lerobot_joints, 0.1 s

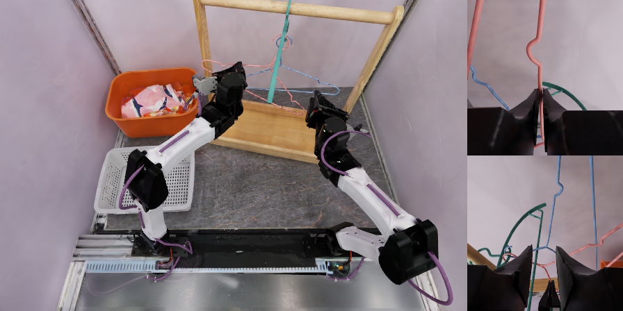R joints 20 63 46 16 34 104, 384 -226 344, 98 -22 -2, 4 24 -97, 28. L joints -41 106 97 5 -48 -91, 490 22 386, 99 12 -5, 5 -2 100, 4. Camera -175 10 956, 50 3 -86, 1 -100 -3
{"right_j1.pos": 20.2, "right_j2.pos": 63.4, "right_j3.pos": 46.2, "right_j4.pos": 15.7, "right_j5.pos": 34.4, "right_j6.pos": 104.1, "right_grip.pos": 33, "left_j1.pos": -40.6, "left_j2.pos": 105.8, "left_j3.pos": 97.2, "left_j4.pos": 5.2, "left_j5.pos": -47.9, "left_j6.pos": -91.0, "left_grip.pos": 5}

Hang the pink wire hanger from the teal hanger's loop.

{"right_j1.pos": 20.2, "right_j2.pos": 63.4, "right_j3.pos": 46.2, "right_j4.pos": 15.7, "right_j5.pos": 34.4, "right_j6.pos": 104.1, "right_grip.pos": 32, "left_j1.pos": -41.5, "left_j2.pos": 108.4, "left_j3.pos": 96.1, "left_j4.pos": 7.6, "left_j5.pos": -46.2, "left_j6.pos": -99.3, "left_grip.pos": 0}
